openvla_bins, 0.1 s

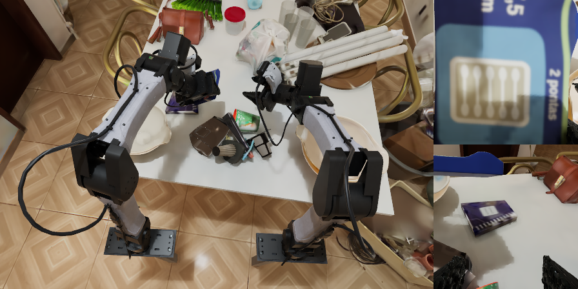R 106 -178 801, -78 -31 55, 51 -82 25, 58. L -30 -150 785, 52 9 85, 84 -22 -49, 77. Camera 858, 1 -46 -89

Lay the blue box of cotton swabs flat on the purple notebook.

129 129 130 114 131 129 140 123 124 133 133 118 138 199
